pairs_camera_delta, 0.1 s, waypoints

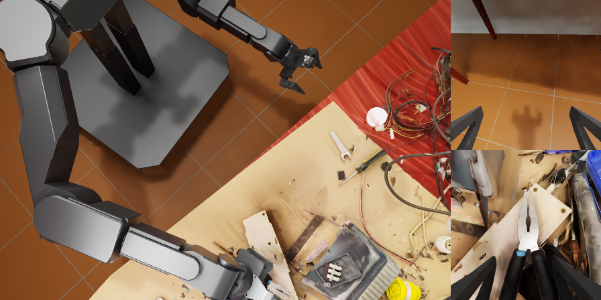R 83 289 803, 56 29 78, -45 89 -1, 63. L 280 -234 1180, 74 51 44, -55 84 -4, 99. Base. Camera 886, 0 -20 -98

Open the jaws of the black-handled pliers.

R: position x=-2 y=+1 z=+0 rotation rx=+0.0 ry=-0.4 rz=+0.6 grip=-18 | L: position x=+0 y=+0 z=+0 rotation rx=+0.0 ry=+0.0 rz=+0.0 grip=-1 | base forward=-1 left=+0 turn_left=+0.0
